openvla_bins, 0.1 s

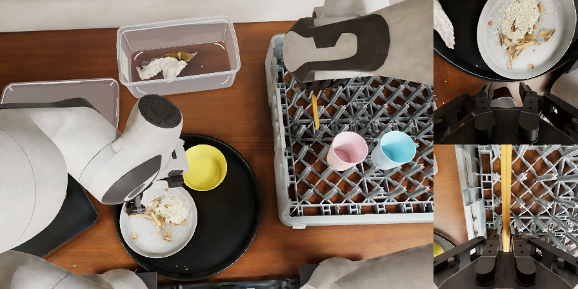R 230 -126 848, 0 44 90, 100 -3 1, 11. L -198 117 799, -35 51 78, 27 86 -44, 43. Camera 889, 0 -37 -93

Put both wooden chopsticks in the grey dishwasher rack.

129 127 129 128 128 128 0 137 131 127 126 130 136 129
